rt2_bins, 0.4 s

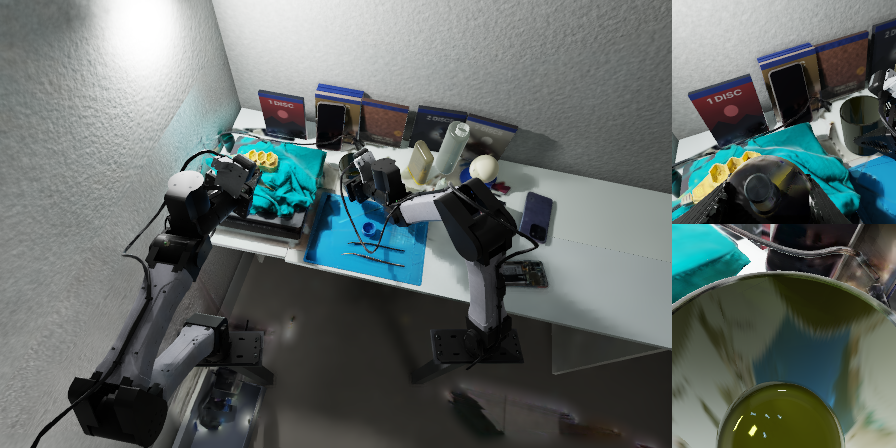R 468 -31 59, 75 46 -47, 55 -83 6, 79. L 311 204 290, 85 -44 -28, -51 -84 -22, 31. Camera -160 31 946, 47 -1 -88, -1 -100 0

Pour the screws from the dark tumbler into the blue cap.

0 113 115 129 84 126 162 58 128 128 128 128 128 128 179
